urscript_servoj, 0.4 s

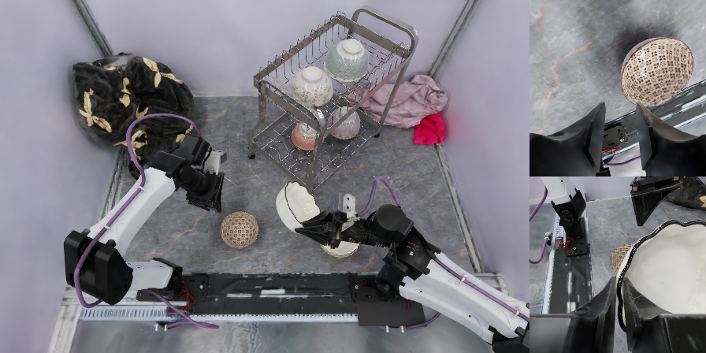R joints 50 28 23 3 -29 0, 98 -54 240, 17 99 -2, 99 -17 -1, 6. L joints -21 74 61 -62 12 -6, 201 184 137, 17 -31 -94, -31 -92 25, 31. Camera -170 9 954, 50 3 -87, 1 -100 -3
servoj([0.8790, 0.4846, 0.4001, 0.0579, -0.5037, 0.0026]) # right
rq_move(238) # right
servoj([-0.3741, 1.2906, 1.0731, -1.0741, 0.2129, -0.1108]) # left
rq_move(165) # left

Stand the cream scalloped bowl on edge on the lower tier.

servoj([0.7039, 0.2083, 0.3881, -0.1647, -0.3759, 0.3293]) # right
rq_move(255) # right
servoj([-0.3701, 1.2981, 1.0579, -1.0641, 0.2409, -0.0958]) # left
rq_move(162) # left
